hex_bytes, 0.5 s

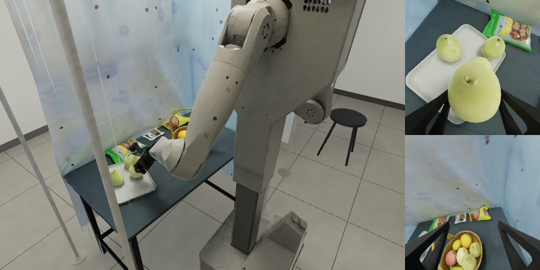R 49 596 1455, -74 34 57, 67 31 68, 89. L -314 884 1019, -56 75 34, 39 -12 91, 73. Base. Camera 1003, 0 56 83, 100 0 0

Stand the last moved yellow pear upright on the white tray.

8008008008008008000258745098D49059C98FE458800800800
